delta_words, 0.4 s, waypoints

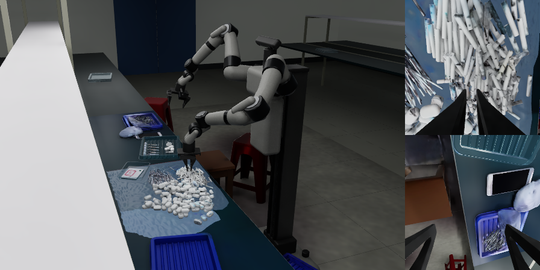R -155 635 2249, -25 97 5, -94 -23 -25, 84. L -62 769 1655, -1 100 0, 100 0 9, 12. Camera 824, 0 34 94, 100 0 0

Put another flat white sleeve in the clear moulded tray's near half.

R right 1 tipaway 0 open 1 L down 19 away 1 ccw 1 open 1
